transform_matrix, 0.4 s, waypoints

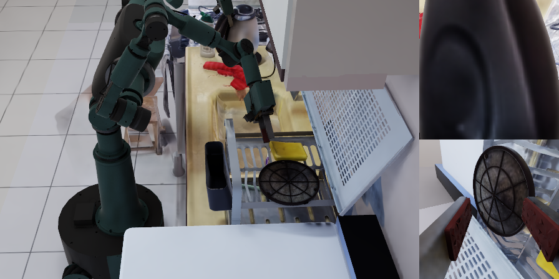R 603 -542 318, 17 -78 -60, -13 58 -80, 37. L 574 380 211, 26 5 -96, -17 99 0, 52. Base. Head 20 49. Camera 370 -1679 1270, 4 76 -64, 100 -6 0
right matrix: -0.976 -0.133 0.174 0.603 -0.219 0.582 -0.784 -0.542 0.003 -0.803 -0.597 0.318; gripper: 0.037
left matrix: -0.950 -0.171 0.261 0.574 -0.164 0.985 0.048 0.380 -0.265 0.003 -0.964 0.211; gripper: 0.052
base: 0.000 0.000 0.000
head: 0.351 0.851

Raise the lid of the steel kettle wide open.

right matrix: -0.976 -0.132 0.174 0.603 -0.219 0.581 -0.784 -0.542 0.003 -0.803 -0.596 0.318; gripper: 0.036
left matrix: -0.932 0.220 0.287 0.569 0.199 0.975 -0.101 0.251 -0.302 -0.037 -0.952 0.229; gripper: 0.011
base: 0.000 0.000 0.002
